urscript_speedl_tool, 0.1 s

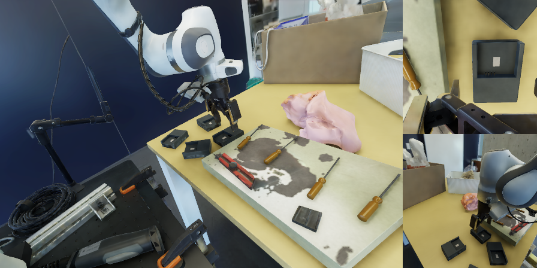R 12 319 578, 6 100 -1, -51 4 86, 87. Camera 377, -11 49 86, 97 22 0

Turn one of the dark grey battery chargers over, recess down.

speedl(in_tool([0.007, -0.008, 0.026, -0.01, 0.09, -0.04]), a=5)
rq_move(1)
